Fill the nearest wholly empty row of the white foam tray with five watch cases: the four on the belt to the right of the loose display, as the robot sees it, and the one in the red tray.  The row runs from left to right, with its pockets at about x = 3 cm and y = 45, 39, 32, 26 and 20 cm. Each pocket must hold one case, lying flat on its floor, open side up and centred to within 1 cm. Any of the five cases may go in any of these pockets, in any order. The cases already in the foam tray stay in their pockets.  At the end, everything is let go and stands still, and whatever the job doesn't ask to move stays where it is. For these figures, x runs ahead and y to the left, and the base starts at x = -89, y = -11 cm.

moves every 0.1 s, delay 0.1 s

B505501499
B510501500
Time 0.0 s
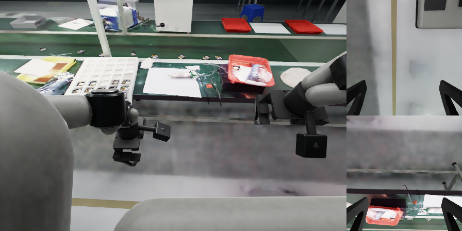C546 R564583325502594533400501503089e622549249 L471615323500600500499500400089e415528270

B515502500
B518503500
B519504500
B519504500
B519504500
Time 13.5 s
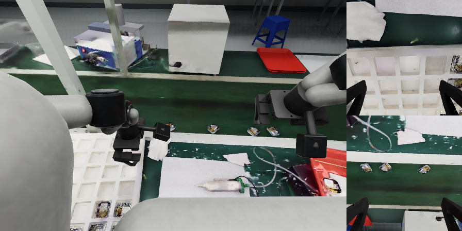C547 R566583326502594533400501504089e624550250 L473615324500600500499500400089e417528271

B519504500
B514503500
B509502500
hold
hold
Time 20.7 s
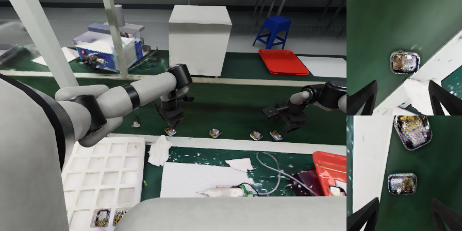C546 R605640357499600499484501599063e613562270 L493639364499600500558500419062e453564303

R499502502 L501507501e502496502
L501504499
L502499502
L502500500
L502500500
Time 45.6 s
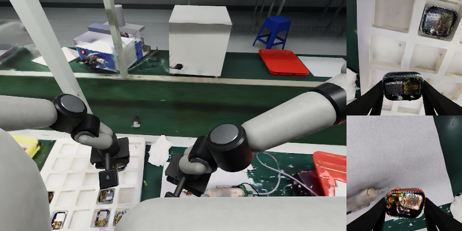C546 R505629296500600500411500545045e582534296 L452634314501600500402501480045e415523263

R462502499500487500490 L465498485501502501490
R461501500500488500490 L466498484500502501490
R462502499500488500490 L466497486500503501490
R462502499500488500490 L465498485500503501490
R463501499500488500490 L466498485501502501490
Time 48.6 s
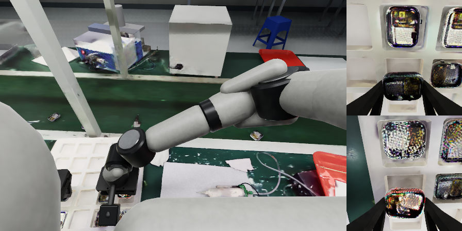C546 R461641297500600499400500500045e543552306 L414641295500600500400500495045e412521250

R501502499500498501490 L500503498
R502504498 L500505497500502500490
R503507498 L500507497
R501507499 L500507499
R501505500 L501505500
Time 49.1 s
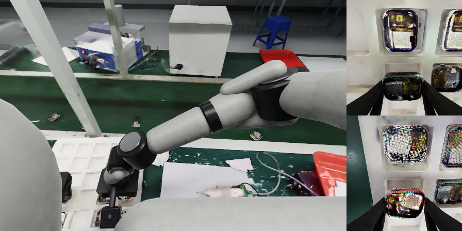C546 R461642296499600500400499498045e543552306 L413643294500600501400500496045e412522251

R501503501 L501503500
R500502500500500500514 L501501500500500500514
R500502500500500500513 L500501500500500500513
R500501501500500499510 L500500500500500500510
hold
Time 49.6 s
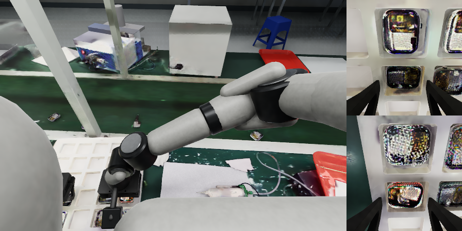C546 R461643296499600500400499498056e544553306 L413644294500600501400500497056e412522251

hold
hold
R505489502500503500507 L497489500
R509477504500506500507 L494477500
R520478511500512500500 L482475502501500500513
R530487519501516499500 L471480502501499501513
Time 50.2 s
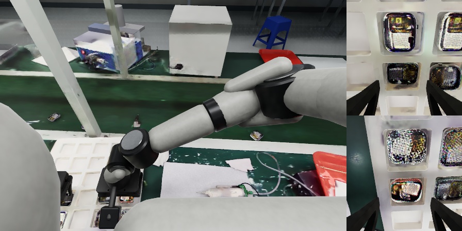C546 R462638296498600499400498502062e547551306 L412640293501600500400501498060e412521249

R538497520501518498500 L465489500500499501507
R536498519500518499500 L464493501
R534499518500518500500 L464496500
R535499519501518500500 L466498499
R534498519501519500500 L468499499
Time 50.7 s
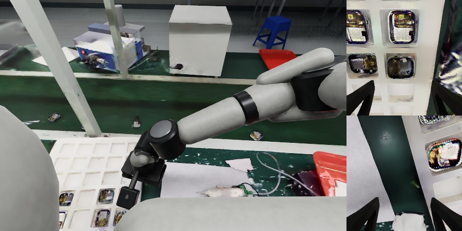C546 R479637304500600499405500532063e561548305 L395635293500600500400500497069e412520248

R534498518500519500500e530501493 L469499502
R533497519500519500500e530502492 L474500501
R534499517500519500500 L479500501
R534500515500520500500 L491500501
R533499515500520501500 L498500502
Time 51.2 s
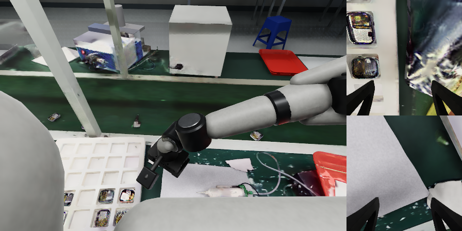C546 R496636313500600499420501561063e574547302 L381634292500600500400500496069e412522251

R533498516500520501500 L501500502
R534499516500520500500 L502500502
R534499516500520500500 L502500503
R533499515500520500500 L501500502
R533499516500521500500
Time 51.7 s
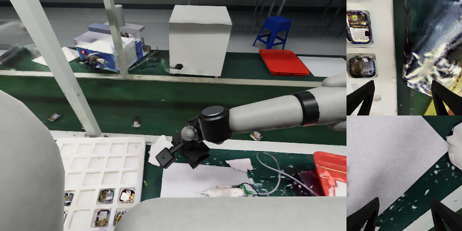C546 R512636321500600499446500584063e585547297 L381634292500600500400500496069e412523252

R533499516500521500500
R533499515500520500500
R534500514500520500500
R534500514500520500500 Le497501496
R534500514500520500500 Le497501495
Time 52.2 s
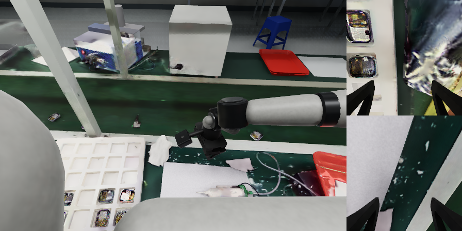C546 R528635330499600499478500598063e594548292 L381634294500600501400500497069e412523252

R534499514500520500500 L499502493
R535500514500520499500 L495501491
R535501514500520499500 L496498501
R536501515500520499500 L499498503
R538501515500520499500
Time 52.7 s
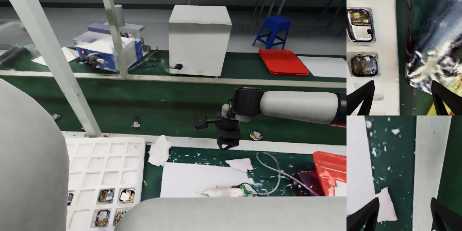C546 R543627336499600500514500599063e598543285 L381627294500600500400500498069e410516251

R538501515500520499500
R537502514499520499500
R536502513499520499500
R536501513500519499500
R536501513500518500500
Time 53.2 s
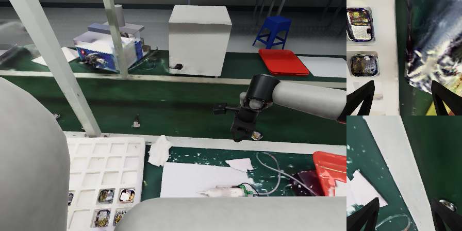C546 R559627345499600500546500589063e602547282 L381627294500600500400500498069e410516251

R537502513499518499500
R535502512499517499500
R521501507499511500500
R516501506500509500500
R516501506499509500500
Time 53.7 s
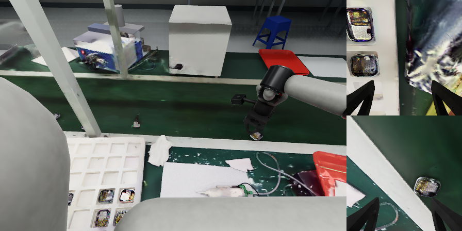C546 R574627351499600500567501574063e603549281 L381627294500600500400500498069e410516251

R517501507500509499500
R513500506500507500500
R507499504500505500500
R505502502499504500500
R504504502499504500500e497497504
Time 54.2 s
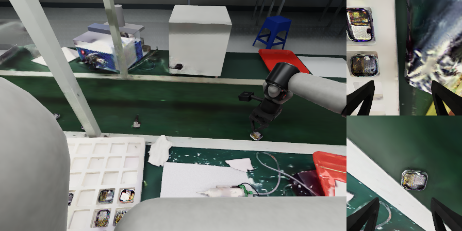C546 R581628354500600500575500566063e602550282 L381627294500600500400500498069e410516251

R505504502500504500500e498496503
R505500505501503500500
R503499506501502500500
R503500505501503500500
R503500505501503500500
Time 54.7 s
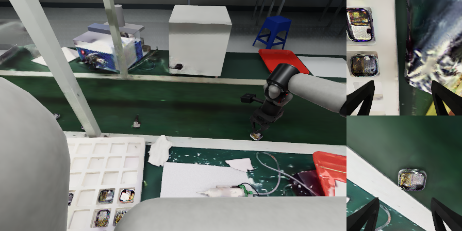C546 R583630354499600499579501562063e601550283 L381627294500600500400500498069e410516251

R503500503
R501502499 Le497502496
Le497502496
L499503494
L498503494
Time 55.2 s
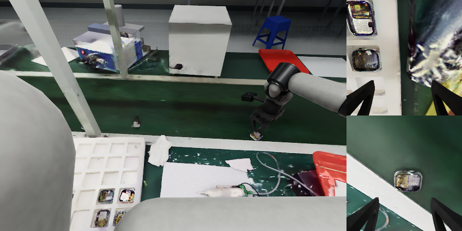C546 R584630355499600500580501560063e601551284 L381627294501600500400501499069e409516250

L499498506
L501498507
hold
L500501498
hold
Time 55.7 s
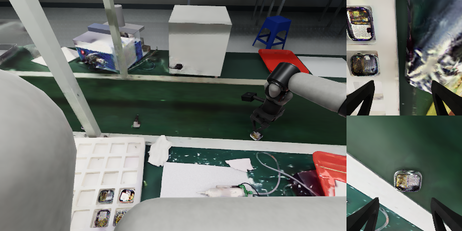C546 R584630355499600500580501560063e601551284 L381627294500600500400500498069e409516250

hold
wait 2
R501503500
R500506500
R500507500
R501507500
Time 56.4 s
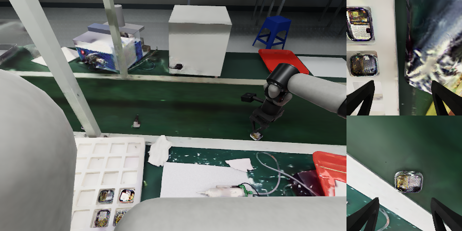C546 R584631355499600499580501560063e601552284 L381627294500600500400500498069e409516250

R502506501
R502506502
R502505502
R501503502e499495502
R502501502e499494502
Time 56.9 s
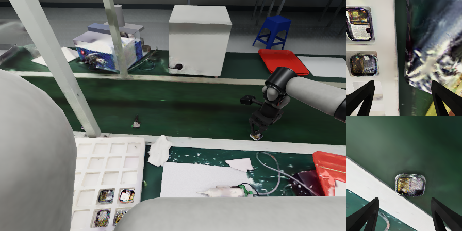C546 R584634354499600499580502559063e600553284 L381627294500600500400500498069e409516250

R501498502
R501497504
R501498503
R500498503
hold
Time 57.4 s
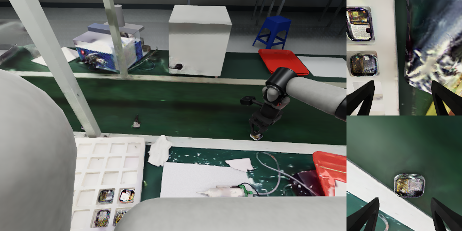C546 R584634355499600499580501560063e600552284 L381627294500600500400500498069e409516250

hold
hold
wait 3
R502508500500501500494
R504514501500501500494
R504516500
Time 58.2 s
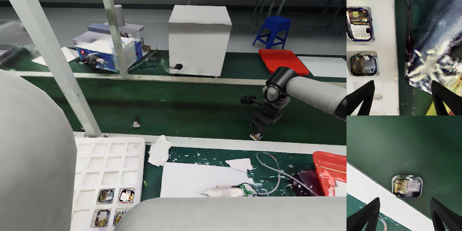C546 R585635355499600500581501559059e600552284 L381627294500600500400500498069e409516250

R503515499
R501510500
R500508499500501500500
R499508498
R499509498
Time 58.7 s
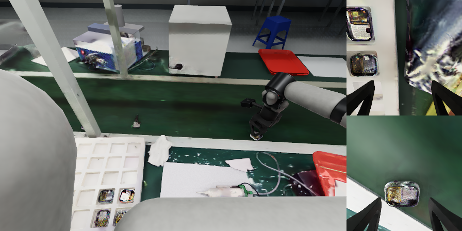C546 R586640356499600500581500559057e599554285 L381627294500600500400500498069e409516250

R499510498e497500502
R500509499e497499503
R500507499
R499502501500500500475
R499501500500500500475
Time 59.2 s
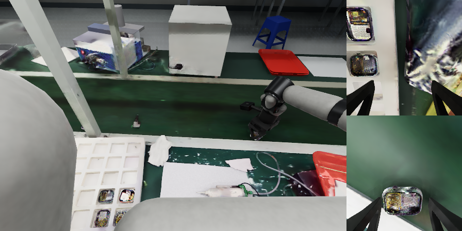C546 R586643356499600500581501558051e598555285 L381627294500600500400500498069e409516250

R499501500500500500487
R500501500500500500487
R500501500500500500487
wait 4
R499489499500498500490
R499478499500497500490
R494470498500493500490
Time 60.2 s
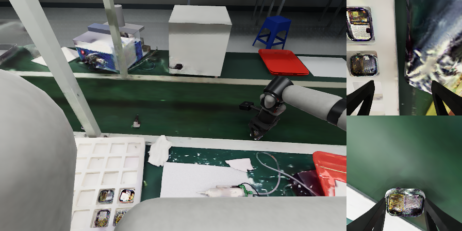C546 R585642356499600500580501560045e598554285 L381627294500600500400500498069e409516250

R493469496500491499490
R484476492500489500490
R479482490500489500490
R476489487499489500490
R474493487499489500490
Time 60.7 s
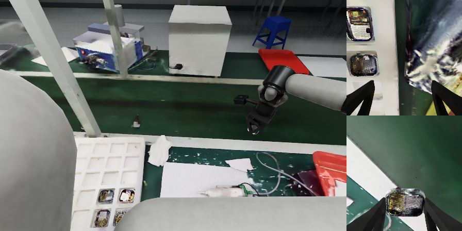C546 R576630353499600501568500573045e601546284 L381627294500600500400500498069e409516250

R472496486500487499490
R470497486500486499490
R474497488500489500490
R474496490500488500490
R467497488500485500490
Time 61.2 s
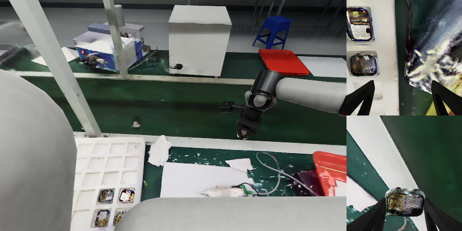C546 R564629347500600500552500586045e600543284 L381627294500600500400500498069e409516250

R468498489499487501490
R468497490500487501490
R468497489501485501490
R468497487500487501490
R468497488499487501490
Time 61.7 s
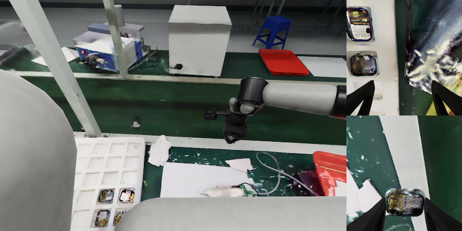C546 R549629341500600500530500595045e597541287 L381627294500600500400500498069e409516250

R467497488500485500490
R469497488500486501490
R467497488500486501490
R468497488500485500490
R469497487499486501490
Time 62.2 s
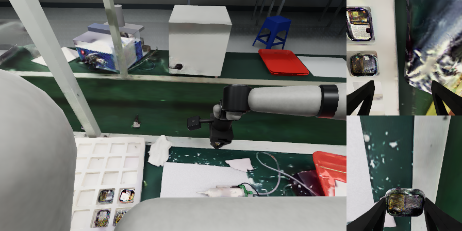C546 R535629336500600500507500600045e592540291 L381627294500600500400500498069e409516250

R468496488499486501490
R467497487500484500490
R470498487500486500490
R470498488500486500490
R468498487500485500490
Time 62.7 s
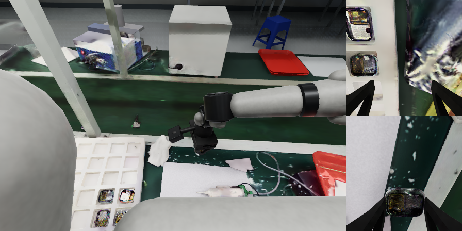C546 R519628330500600500483500599045e584539295 L381627294500600500400500498069e409516250

R469498487499486501490
R472498489500486500490
R471499489500485499490
R472499488499487499490
R471498488500487500490
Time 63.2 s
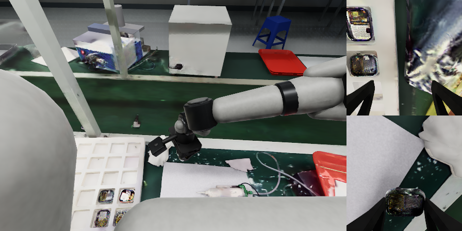C546 R504627324499600500458500591045e576538299 L381627294500600500400500498069e409516250

R471499488500485500490
R474499487500486500490
R472498488500487499490
R471500488500485499490
R472499488500486500490
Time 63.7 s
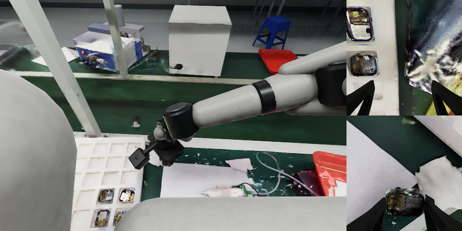C546 R490627319499600500438500578045e565537303 L381627294500600500400500498069e409516250

R473499487500487499490
R471500488500486499490
R473499488500487500490
R473499487500487499490
R472500487500485498490
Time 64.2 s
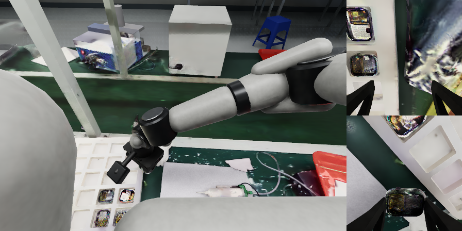C546 R475626313498600500421499562045e554537305 L381627294500600500400500498069e409516250

R473499488500487499490e480507501
R472499487500487500490e480508500
R469501485499486500490
R472500487499488500490
R471499485499488500490
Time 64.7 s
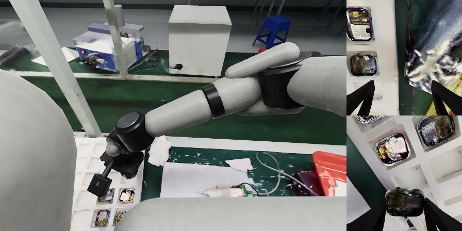C546 R461626308499600500409499541045e543539305 L381627294500600500400500498069e409516250

R470500486500487499490
R473499487500488500490
R473499485499489500490
R474500487499489499490
R472500487500488500490
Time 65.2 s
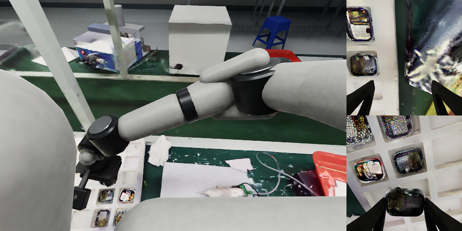C546 R446626303499600500402499521045e531540303 L381627294500600500400500498069e409516250

R471499484499487500490
R472501485499488499490
R474501487500490499490
R483501489500493500490e488512494
R488504490500494500490e492514495
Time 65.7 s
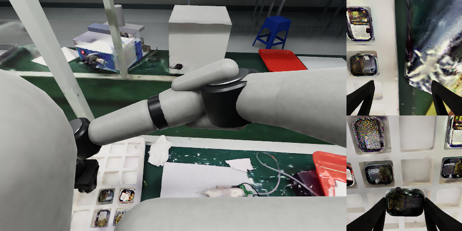C546 R433626297499600500400499502045e519542298 L381627294500600500400500498069e409516250

R490509492499495500490
R493507496499497499490
R496507495
R499509497
R501512499e503516499
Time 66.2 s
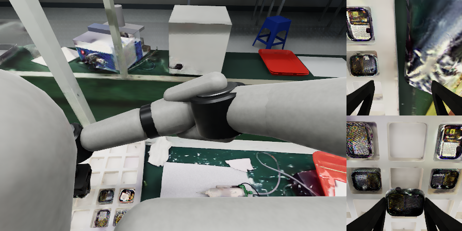C546 R429629295500600499400500496045e516546296 L381627294500600500400500498069e409516250

R500507499e504516500
R501505497
R502506499
R502508499
R502508500
